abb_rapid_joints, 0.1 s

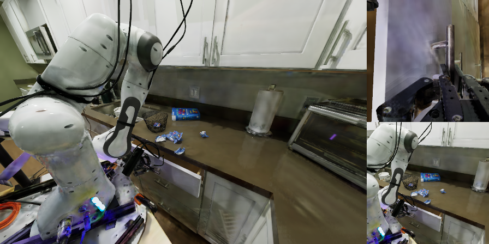R joints 2 41 26 -163 -134 110 65, 265 65 -121, 62 -28 -74, -79 -22 -57, 12. Camera 50 -421 448, 63 63 -45, 71 -70 1
MoveAbsJ [2.3,41.4,25.7,-163.3,-133.8,109.7,64.7], vmax, fine, tool0;
g_MoveTo 12.0;

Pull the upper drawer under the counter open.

MoveAbsJ [2.4,41.6,25.8,-163.5,-133.7,109.4,65.1], vmax, fine, tool0;
g_MoveTo 0.0;
